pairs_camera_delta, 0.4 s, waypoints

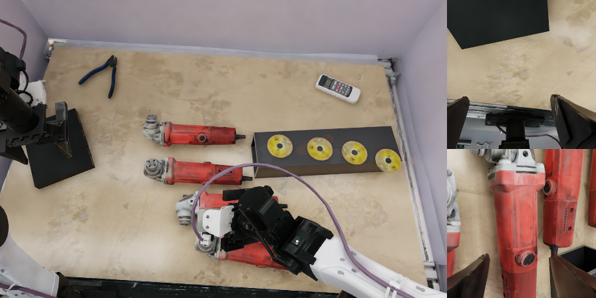R 30 143 741, -58 -6 81, 4 -100 -5, 67. L -409 10 721, -2 41 91, 98 -18 10, 95. Camera 822, 2 -41 -91

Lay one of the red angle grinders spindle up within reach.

R: position x=-21 y=-8 z=+20 rotation rx=+1.9 ry=-2.1 rz=+0.9
